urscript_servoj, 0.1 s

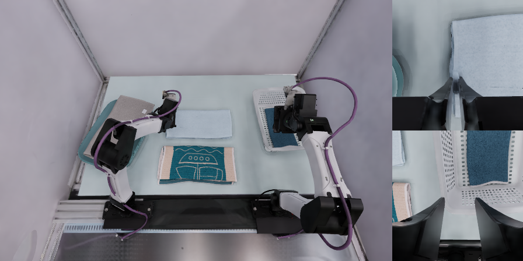R joints -4 65 62 -47 -3 -3, 286 -319 203, 65 0 -76, 0 -100 0, 46. L joints -26 108 63 -6 -22 -15, 417 165 46, 69 8 -72, -1 -99 -12, 9. Camera -172 10 943, 51 1 -86, 0 -100 -2
servoj([-0.0768, 1.1407, 1.0879, -0.8227, -0.0441, -0.0513]) # right
rq_move(123) # right
servoj([-0.4574, 1.8834, 1.0938, -0.1084, -0.3846, -0.2613]) # left
rq_move(229) # left

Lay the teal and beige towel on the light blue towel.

servoj([-0.4585, 1.8846, 1.1005, -0.1107, -0.3798, -0.2656]) # left
rq_move(254) # left
